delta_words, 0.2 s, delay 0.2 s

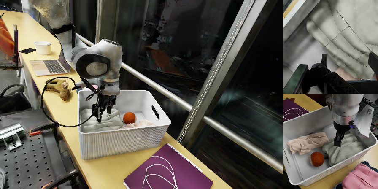R -84 457 527, 0 100 -1, 41 1 91, 72. Camera 548, 11 49 86, 98 -21 0

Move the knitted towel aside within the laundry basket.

R left 4 down 33 away 2 tipaway 0 open 1
